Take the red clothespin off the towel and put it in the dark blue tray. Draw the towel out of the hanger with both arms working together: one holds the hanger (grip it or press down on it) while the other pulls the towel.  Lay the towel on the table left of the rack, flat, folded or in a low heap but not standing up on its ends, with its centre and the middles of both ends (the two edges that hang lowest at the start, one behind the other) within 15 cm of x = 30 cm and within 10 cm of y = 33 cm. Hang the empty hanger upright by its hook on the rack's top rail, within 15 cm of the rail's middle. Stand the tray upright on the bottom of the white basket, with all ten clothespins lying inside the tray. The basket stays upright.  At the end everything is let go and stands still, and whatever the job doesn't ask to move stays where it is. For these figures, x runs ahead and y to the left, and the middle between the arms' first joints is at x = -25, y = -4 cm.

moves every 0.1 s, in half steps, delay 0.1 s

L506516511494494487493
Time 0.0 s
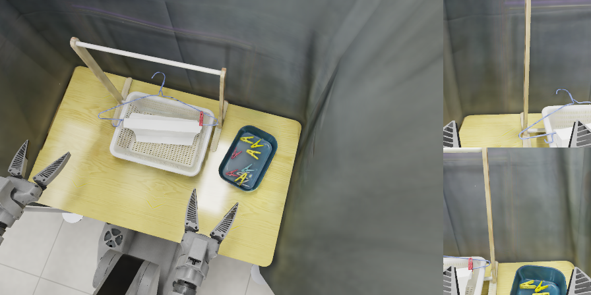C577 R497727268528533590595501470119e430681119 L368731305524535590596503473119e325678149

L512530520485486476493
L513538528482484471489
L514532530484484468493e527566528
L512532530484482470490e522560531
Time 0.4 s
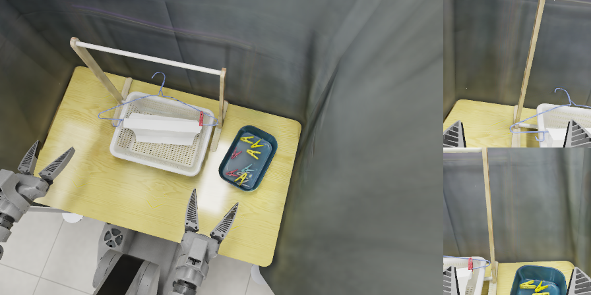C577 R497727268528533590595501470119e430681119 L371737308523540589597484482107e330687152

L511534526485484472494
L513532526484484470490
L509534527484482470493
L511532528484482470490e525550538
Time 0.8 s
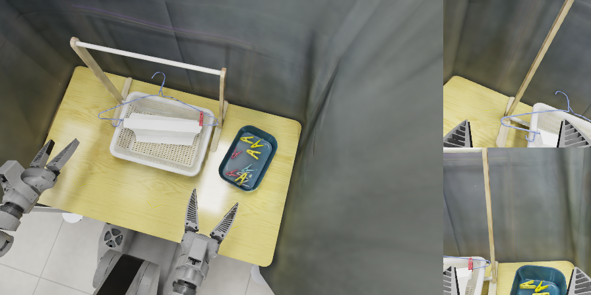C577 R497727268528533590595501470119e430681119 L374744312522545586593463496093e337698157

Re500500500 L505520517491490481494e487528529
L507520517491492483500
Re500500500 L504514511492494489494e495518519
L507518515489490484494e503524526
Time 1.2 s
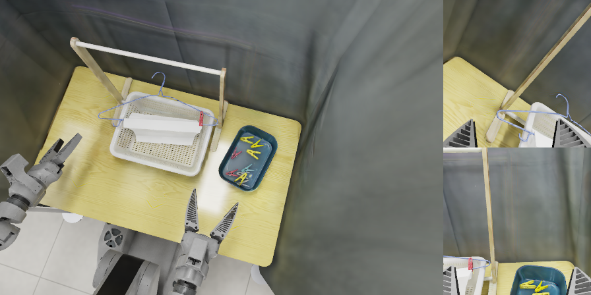C577 R497727268528533590595501470119e430681119 L376749316522549584586449507083e340704163

Re500500500 L504514511494494489500e489514518
L507520515491492483500
L508528519487486474494
Re500500500 L507518515491490481494e498518525
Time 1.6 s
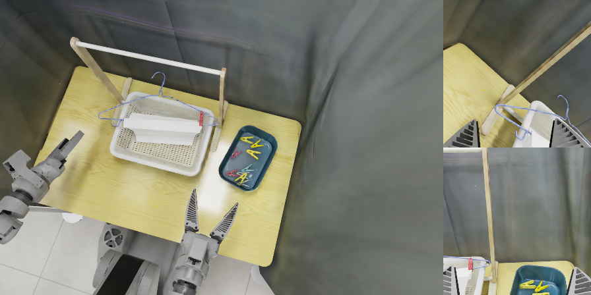C577 R497727268528533590595501470119e430681119 L377752318523552582579440516077e341708167

L507518517491490481500e485518527
L508526521486488478494
L509532525483484473493
L515530526484484470490e511526537
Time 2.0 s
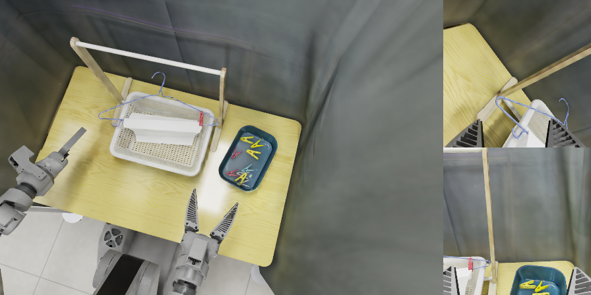C577 R497727268528533590595501470119e430681119 L379757321525556579566431528067e343713172

L515532526484484468494e492522536
L509534527484484470491
L509534529485482472494
L511532528482482471490e499520537
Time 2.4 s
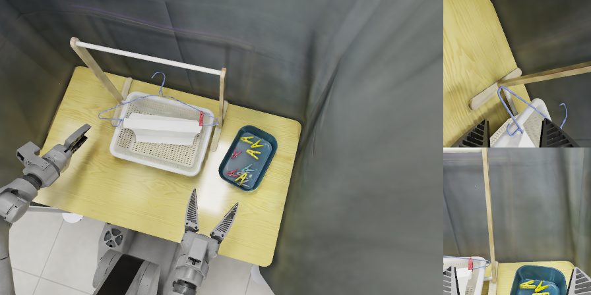C577 R497727268528533590595501470119e430681119 L382764325529559575546423543054e345718179

L511532528482482469493e483518540
L509534527485486474489
L510528523488488478493
L506522519491488481500e484508525
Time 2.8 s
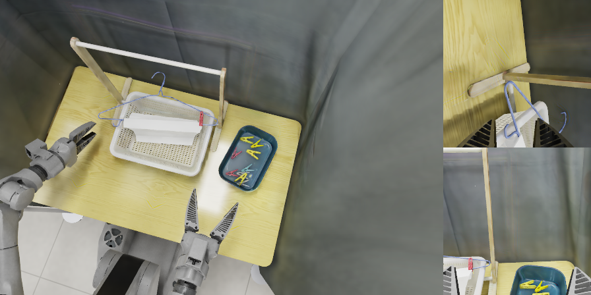C577 R497727268528533590595501470119e430681119 L385770330533561572525421556039e345721186

L505518515491490483493e467504522
L502518510492494489493
L501516508495496493500
L506510509497496492500e474500515
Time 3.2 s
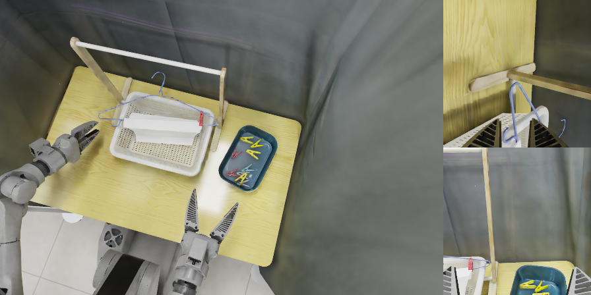C577 R497727268528533590595501470119e430681119 L387774332535562570514423562030e342722190

L503510508497496492500e468500514
L499514506495496495500
L501514506495496493500
L505506505497496492500e484500511
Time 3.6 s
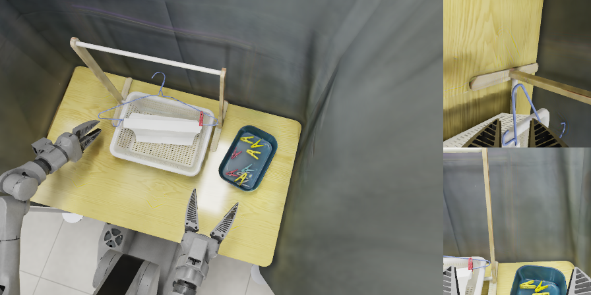C577 R497727268528533590595501470119e430681119 L387775334536562569508424564030e339722192

L498504502e481498508
L498504498
L500504498
hold
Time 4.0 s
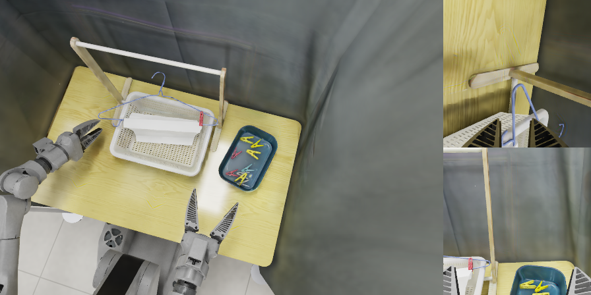C577 R497727268528533590595501470119e430681119 L388776334537562569505424565030e337722194

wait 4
L509518517
L518536533
L520536541
L517530540
L514522534e497508539
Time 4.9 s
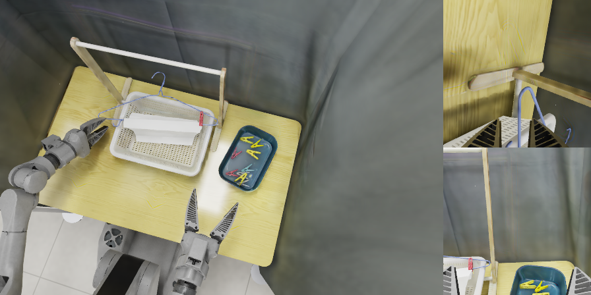C577 R497727268528533590595501470119e430681119 L391783339537562569505424565030e338724199

Re513500494 L511516528e496506533
Re513500492 L504510522
L505506515
L501502508500502502470
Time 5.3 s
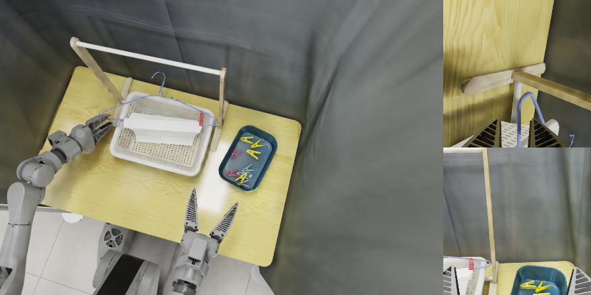C577 R497727268528533590595501470119e431681119 L393786344537562569505424565030e338725204

L501498504500502502470
L500498502500500502489
hold
hold
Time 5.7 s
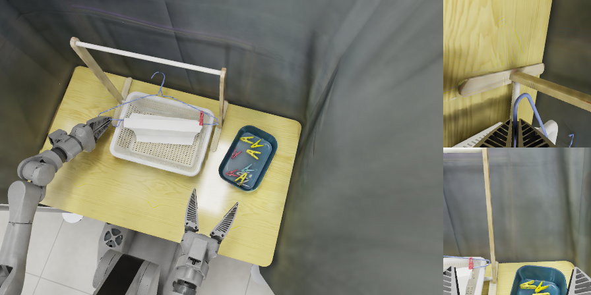C577 R497727268528533590595501470119e432681119 L393786345537562569506424565003e338725205

hold
R501494508499490486492 L497476494504502499497
R503488518499482472492 L496452491510502498497
R498484525500478465487 L494446491524504498497
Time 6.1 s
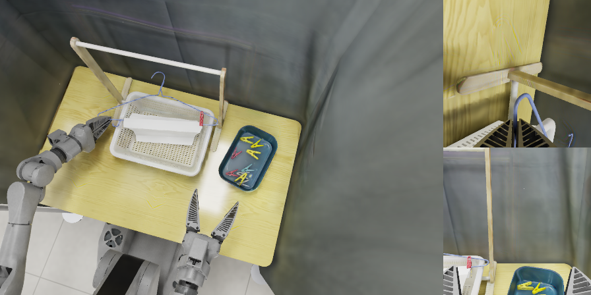C577 R498727268527532591596495474112e434681118 L393783344537561570505423564003e337725203

R497482527500476465491 L497452494534506498497
R496484525498476466487 L496464489536506497497
R498484525498476466492 L496466487536506497497
R498484525500476465487 L493464483534508498497
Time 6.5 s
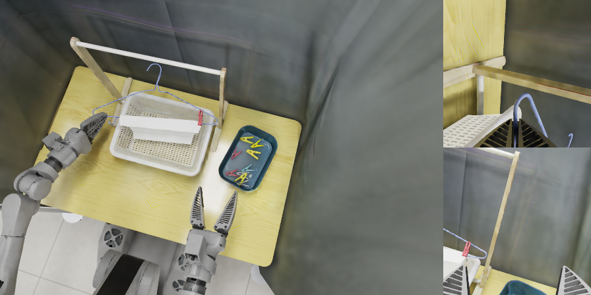C577 R498724272520528594595471489095e444686116 L393773344541541582504410543003e333722195

R496484525500476465491 L493460483534510496497
R496486523500476465487 L493456483536510496497
R496486523498476466492 L495454483536510496497
R496486523498476466488 L495450485534512496497
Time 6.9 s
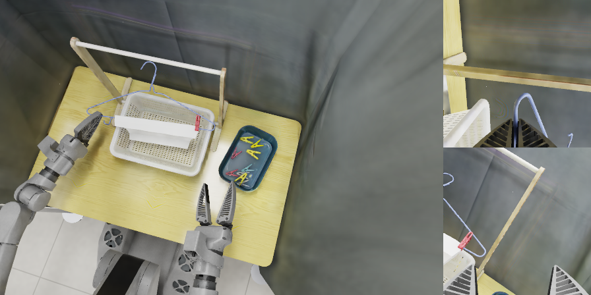C577 R498722276511525596586449504077e456689116 L392763342547517587502402518003e328719193

R496486523500476465492 L496446487534512496497
R498486521500476465488 L500438490535512494497
R498486521498476466492 L504432491535512494497
R498488521499478470488 L514430497530512495497
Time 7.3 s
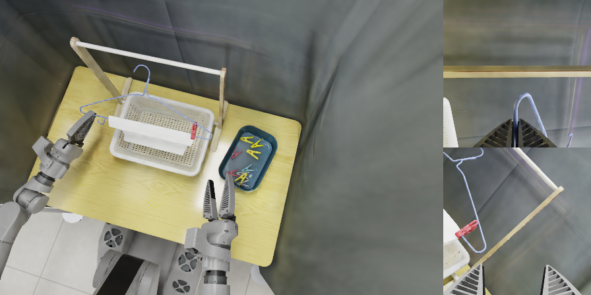C577 R499719280501525597569430517060e467691117 L391751339554493584498400492003e323718196

R497490519499480474492 L523428502523514494497
R497492515500484476500 L525432504521512494497
R497492515498484476491 L533436502518510497497
R499492514498484478491 L541438503514508497497
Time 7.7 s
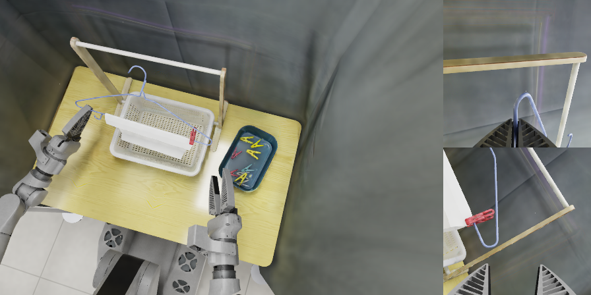C577 R499718283494526596552419525048e476692120 L395738339559477577493403477003e321719202

R499490514500484478500 L545432504513508496497
R498494511499490486500 L531456502509506496497
R497496509500492488492 L529462503508504499497
R500496510499492486492 L533464502506504499497
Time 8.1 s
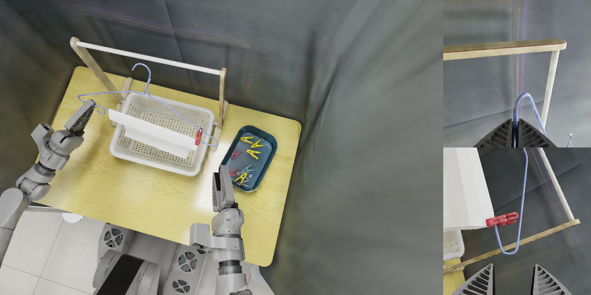C577 R499716285489528595540413530039e483693122 L401729340561470573490405470003e322720205

R500496510499492486495 L533464502506504499497
R499496508500492488500 L527470503e519510503
R501496506500494490500 L523474504e518508501
R501498504499494492500 L517476503504502497497
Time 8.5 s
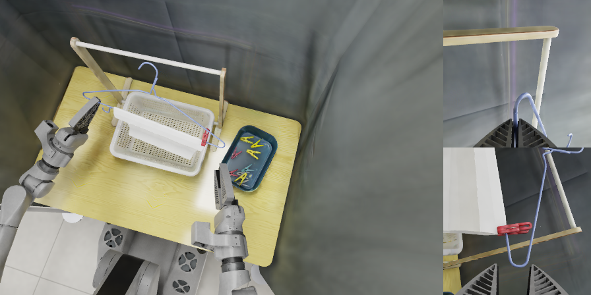C577 R499716286487529595531410532032e487692123 L407724340563469571489406468003e324721206

R499498504499496494500 L514482501
R499498504 L512488500
R499496506501494492490 L508492499
R499496508499490486490 L504494499
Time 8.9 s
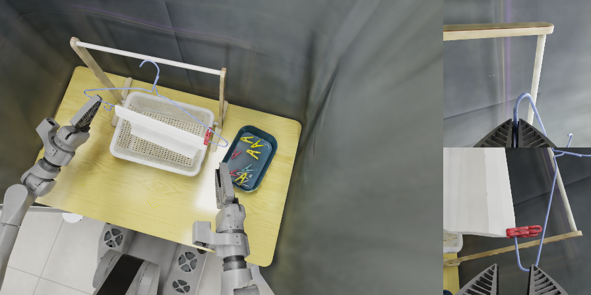C577 R499715287485530594527409533030e489692124 L409721341563467570488406467003e325721206

R502494510499490482495 L504496499
R500494512499490484500 L504498499
R500496510500492488500 L504498499
R499498506499496492500 L504498499
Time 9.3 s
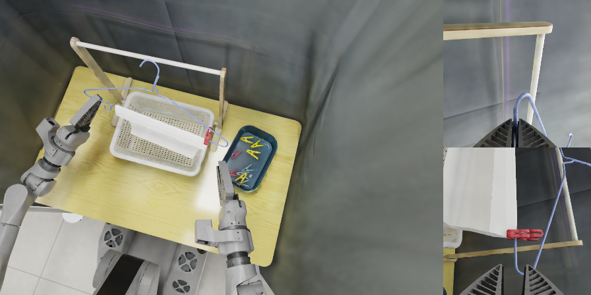C577 R500714288483532593515407534021e494692127 L409721341563467570488406467003e325721206

L502498500
hold
hold
hold
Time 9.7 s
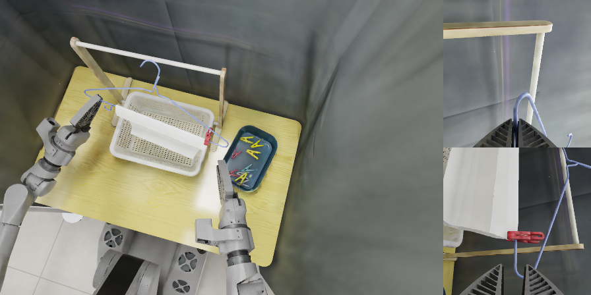C577 R499714289482533593513407535021e496692128 L409721341563467570488406467003e326722206

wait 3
R499510529500498502500
R496520556499498504500
R498510545
R497504541
R492516546
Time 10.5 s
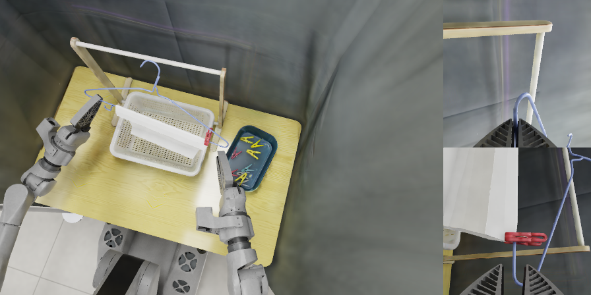C577 R499717296481533592514408536021e501694134 L409721341563467570488406467003e326722206

R494512548
R497506541
R499504529
R501502518
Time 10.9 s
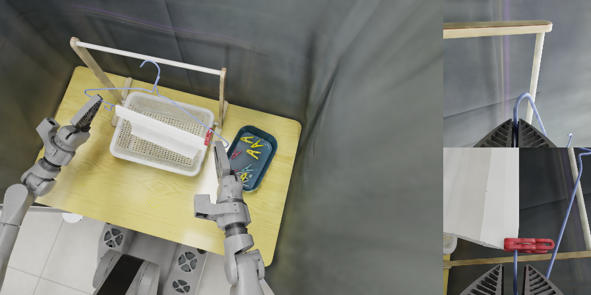C577 R497720304481533592514408536021e505696140 L409721341563467570488406467003e326722206

R502502510500500502479
R501500504500500502479
R498500500500500502495
hold
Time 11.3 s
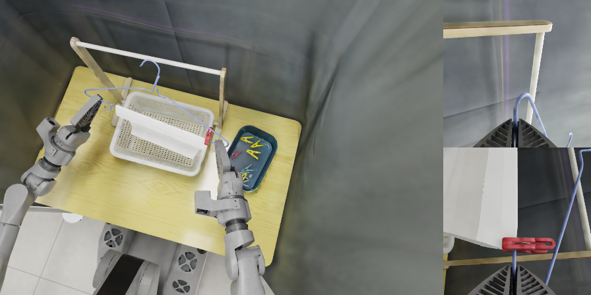C577 R498720306481533592514408536004e507697142 L409721341563467570488406467003e326722206

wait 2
L500500500500500500521
L500500500500500500521
L500500500500500500517
hold
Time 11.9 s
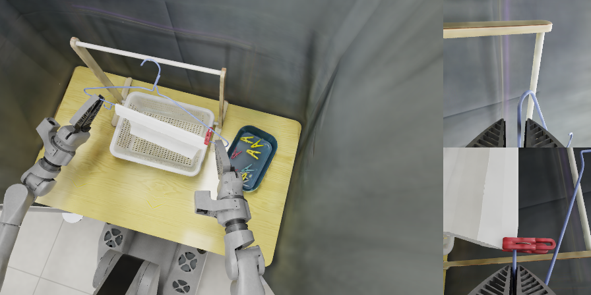C577 R497720306481533592515408536003e507697142 L409721341563467570488406467022e326721206

hold
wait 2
L484508479500500502506
L465518455502502502506
L457526441
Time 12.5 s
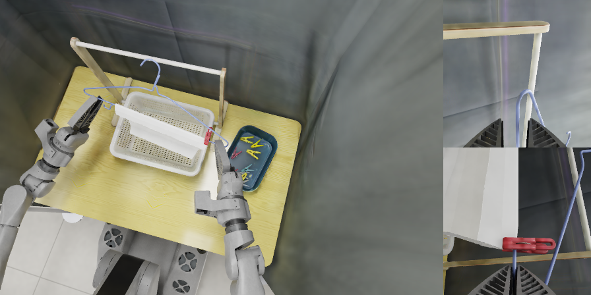C577 R497720306481533592515408536003e507697142 L407721338563466570488407466027e324721205

L473524462
L512500467506510513500
L542476462516518523500
L552464462519522527500
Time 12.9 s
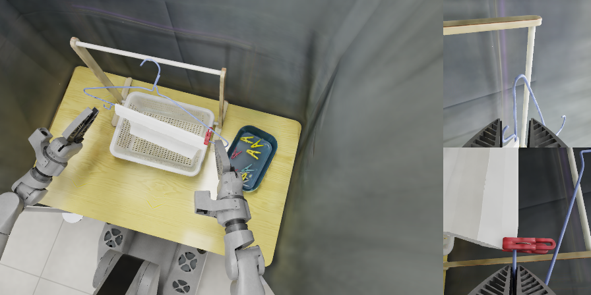C577 R497720306481533592515408536003e507697142 L406722330568467565491408463028e319718202

L557464467519522527500
L537476481511514518500
L538474483513514516500
L551470477516518521500
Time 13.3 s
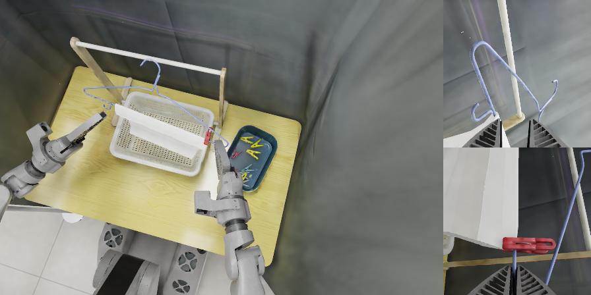C577 R497720306481533592515408536003e507697142 L415716325580473553500411454028e313715206

L538476483513514516500
L541474480513514516500
L553472476516518523500
L541476480511514516500
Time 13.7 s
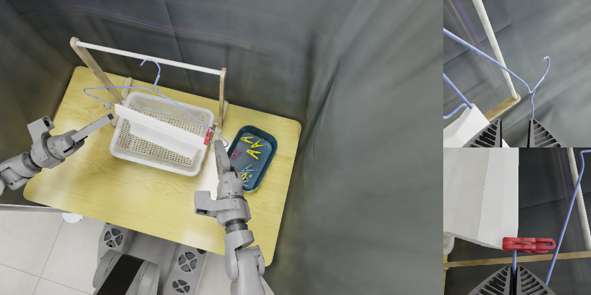C577 R497720306481533592515408536003e507697142 L423711321588479542506417445028e310713212

L543480482511516516500
L557478477516520521500
L542478484513514516500
L544484486513514518505
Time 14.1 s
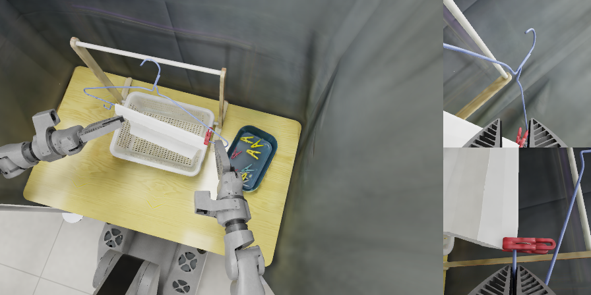C577 R497720306481533592515408536003e507697142 L432707318595487530510423437028e307710222

L562490481516518523505
L545488488513514516500e508496553
L545490492513514516505
L563498489516518521500
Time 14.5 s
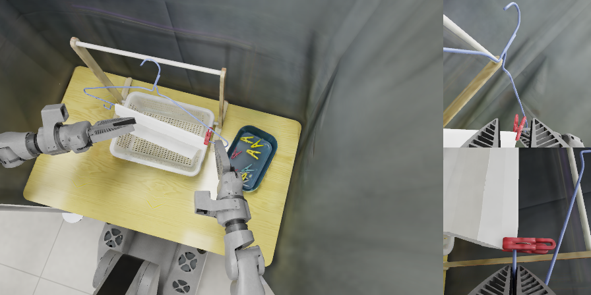C577 R497720306481533592515408536003e507697142 L441705315598497519512430429033e307709233

L548494493515514516500
L544494498515512516505
L562508493516516521505
L549502499513514516500
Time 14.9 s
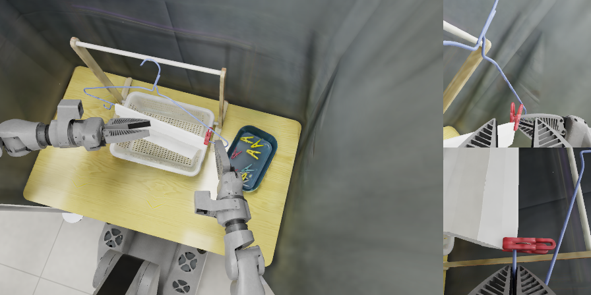C577 R497720306481533592515408536003e507697142 L452706312599509509512439422039e311706246

L543496504513512514505
L548504497513514518505
L549500499513512516500
L527494505508506509500
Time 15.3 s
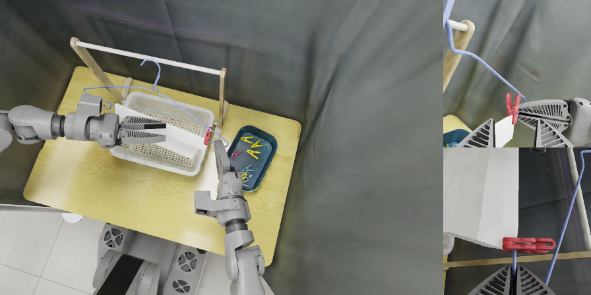C577 R497720306481533592515408536003e507697142 L462707311598520500511447416044e317702260

L523496502507506507505
L526504499506508509505
L526500499505506507500
L520496500505504505500
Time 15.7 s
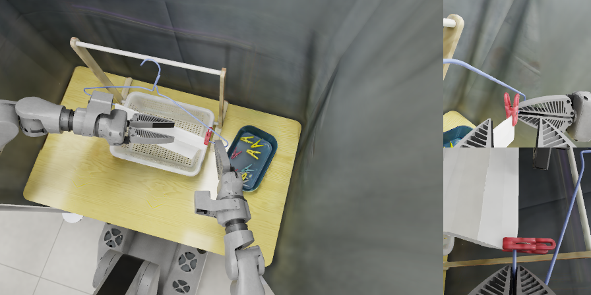C577 R497720306481533592515408536003e507697142 L467707311597526496509452413048e321699268

L516500499505504505500e507476527
L514502499503504506500e503472526
L511498506505502503500
L511498506505502503500
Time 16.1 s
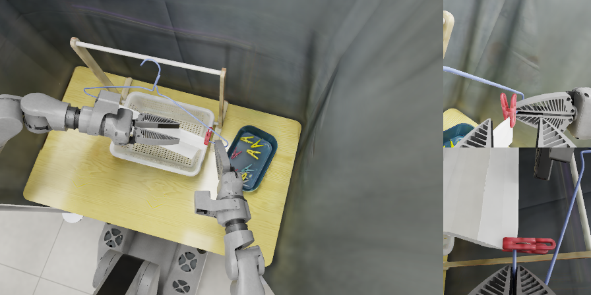C577 R497720306481533592515408536003e507697142 L470707310595530494508455411048e323696272

L511500504
L512500500503502504500
L508504499e503484514
Le498486511
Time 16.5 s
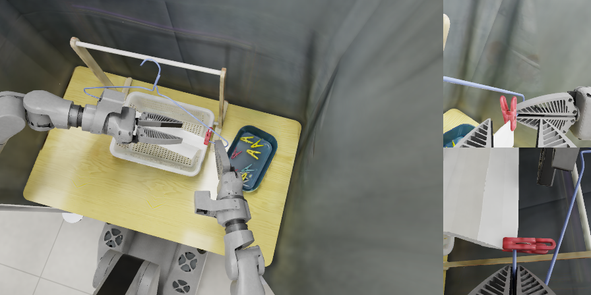C577 R497720306481533592515408536003e507697142 L473707310595532493508457410048e324694275

L499498506
hold
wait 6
L527512503
L552522507
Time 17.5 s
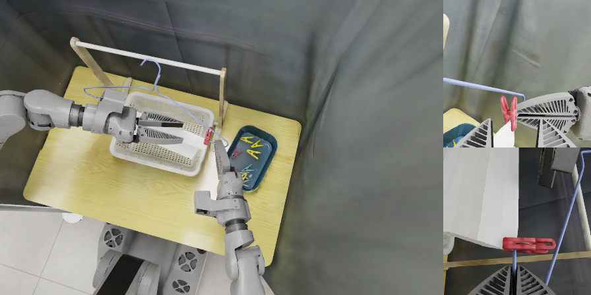C577 R497720306481533592515408536003e507697142 L474708311594532493508457410048e325693276

L563520509498500500500
L561516509
L552512507
L545510504
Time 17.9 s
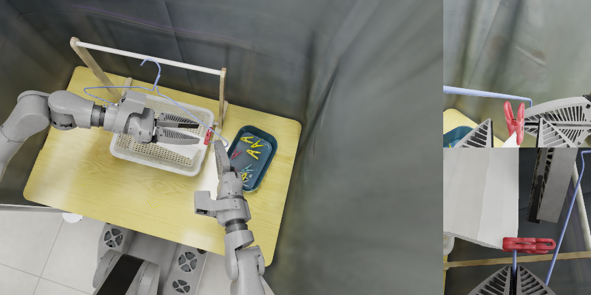C577 R497720306481533592515408536003e507697142 L485713312594533493508456411048e334694279

L537508501
L530506499
L520502500
L514502501
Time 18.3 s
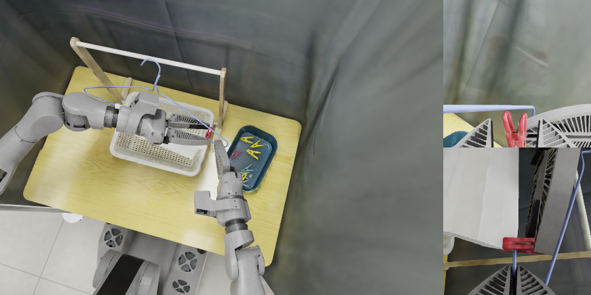C577 R497720306481533592515408536003e507697142 L491715312594532493508456411048e339695281

L508502501502500502460
L502500502502500502460
L500500500500500500477
L500502498500500500491
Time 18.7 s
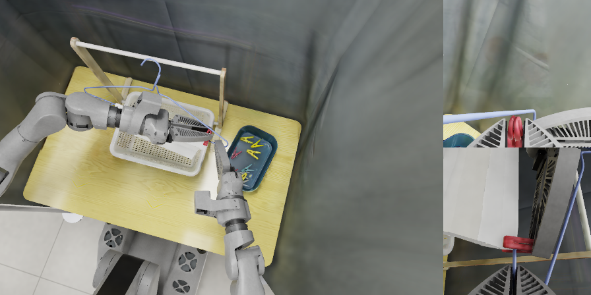C577 R497720306481533592515408536003e507697142 L493715312594533493508456410017e340695281

L500502498500500500491
L500502500500500500491
L482492511
L464482523
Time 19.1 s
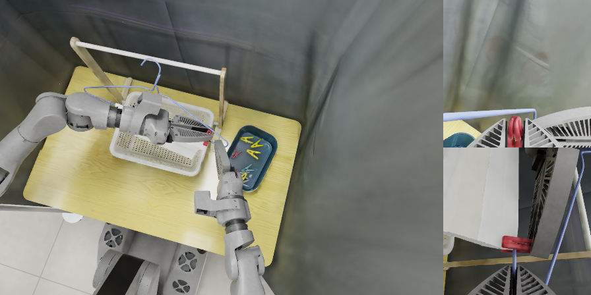C577 R497720306481533592515408536003e507697142 L492715312594533493509456410017e340695281

L451478531
L450478529
L445474522
L440468515
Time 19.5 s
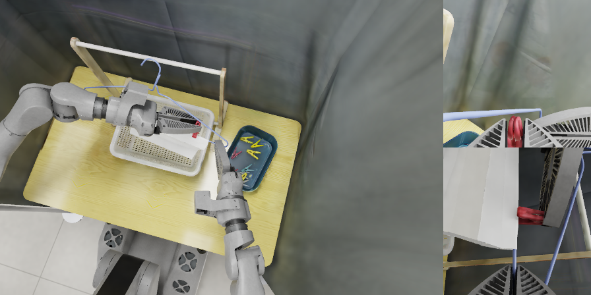C577 R497720306481533592515408536003e507697142 L484710317594532493508456410017e334692281

L441470486
L446476461502498502490
L450482446
L467496463
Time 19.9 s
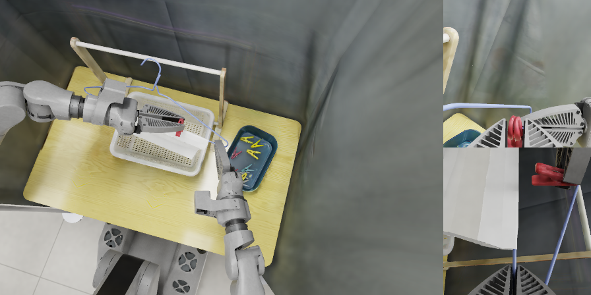C577 R497720306481533592515408536003e507697142 L473703315595532495509457410017e326690278

L483526462507496507490e465500476
L487542452514490508490e461510462
L487548437516490507490
L490532457507494503490
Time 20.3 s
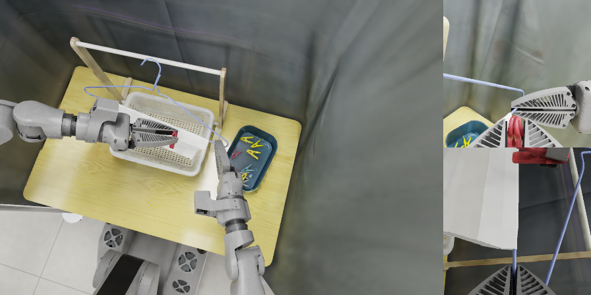C577 R497720306481533592515408536003e507697142 L469707306593536501515464408017e319692272

L495536460507494503490
L495546460513490506490
L496554444515490505490
L498538458509494504490
